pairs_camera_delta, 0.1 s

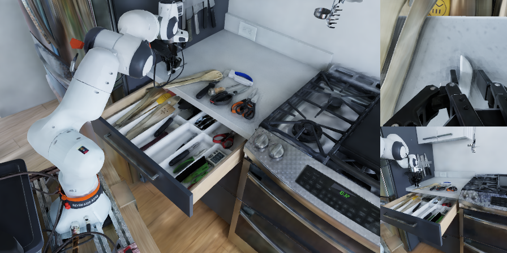R -97 -289 1497, 0 70 71, -72 -50 49, 31. Camera 873, 0 -71 -71

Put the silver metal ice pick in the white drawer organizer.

position x=-1 y=-15 z=-18 rotation rx=-0.1 ry=-0.2 rz=+0.1 grip=-1
